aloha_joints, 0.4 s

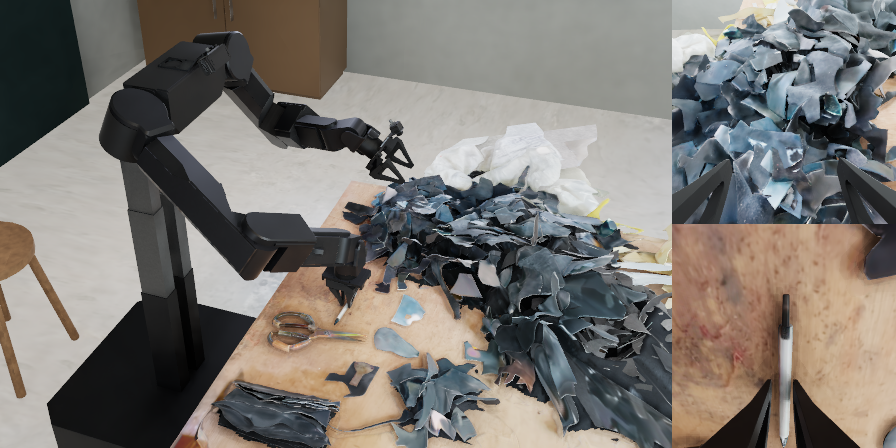R joints -64 19 101 -72 -58 24 62, 429 -66 14, 0 1 -100, 100 -7 0, 17. L joints 11 -36 -20 113 29 29 -52, 470 281 191, 85 -1 -53, -1 -100 -1, 81. Camera 898 -1474 1257, -27 78 -56, 94 33 0
[0.193, -0.631, -0.357, 1.973, 0.513, 0.507, -0.905, 0.81, -1.112, 0.328, 1.765, -1.257, -1.017, 0.412, 1.075, 0.17]

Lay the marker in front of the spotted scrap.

[0.193, -0.631, -0.357, 1.973, 0.513, 0.507, -0.905, 0.82, -1.112, 0.328, 1.765, -1.257, -1.017, 0.412, 1.075, 0.01]
